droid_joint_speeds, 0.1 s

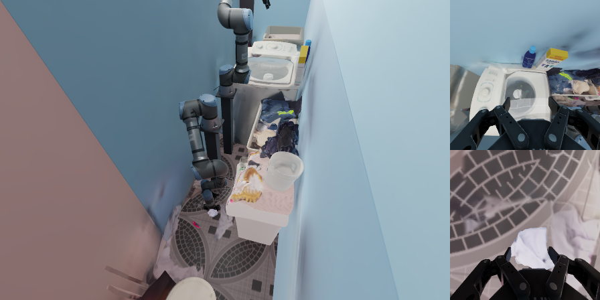R joints -149 -221 -68 17 95 200, 50 -539 25, 6 6 -100, 98 17 7, 87. L joints -1 -82 -65 -124 62 90, 266 589 1343, 47 -2 -88, -2 -100 1, 88. Camera 440 -1329 1738, -20 66 -73, 97 26 -4

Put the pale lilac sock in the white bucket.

[0.00, 0.00, 0.00, 0.00, 0.00, 0.00, 0.05, 0.00, 0.00, 0.00, 0.00, 0.00, 0.00, 0.00]
